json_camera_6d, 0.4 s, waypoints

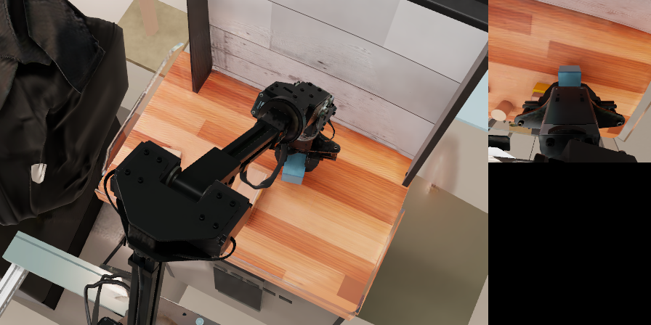R 70 -7 887, -1 37 93, 97 22 -8, 28. Camera 887, 0 -37 -93
{"arm": {"position": [0.070, -0.007, 0.887], "rotation": [0.232, -0.901, 0.366, 0.973, 0.218, -0.080], "gripper": 0.028}}

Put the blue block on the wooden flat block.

{"arm": {"position": [0.019, 0.013, 0.856], "rotation": [0.388, -0.857, 0.339, 0.922, 0.362, -0.140], "gripper": 0.017}}
